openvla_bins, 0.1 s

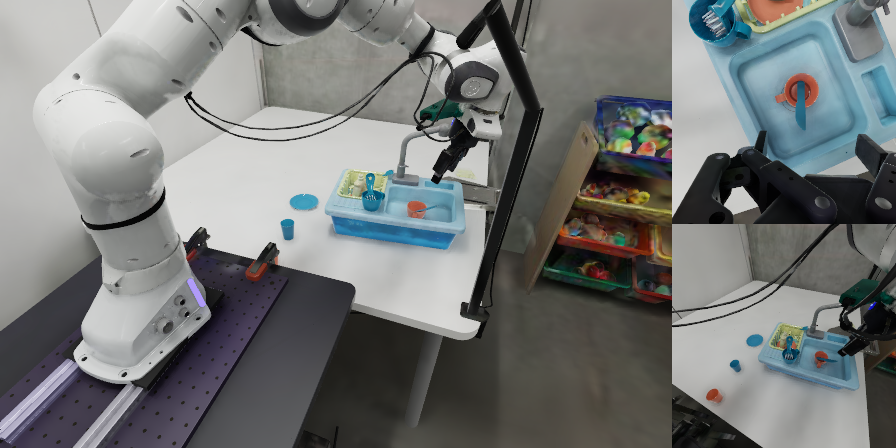R 284 -128 958, -21 68 70, 64 -44 63, 87. Camera 663, 0 -81 -59

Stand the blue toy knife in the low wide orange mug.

done
